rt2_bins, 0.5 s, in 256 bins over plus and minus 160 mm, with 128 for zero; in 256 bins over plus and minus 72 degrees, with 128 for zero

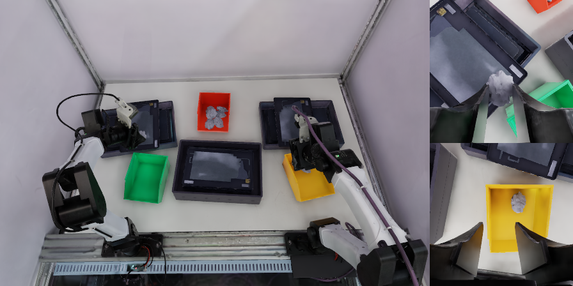R 245 -267 142, 60 10 -79, 22 -97 5, 49. L 374 309 112, 63 -53 -57, -63 -78 4, 33. Camera -174 -1 953, 52 3 -85, -1 -100 -3

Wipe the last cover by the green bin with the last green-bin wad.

0 125 107 94 129 136 117 98 122 137 89 125 130 127 220
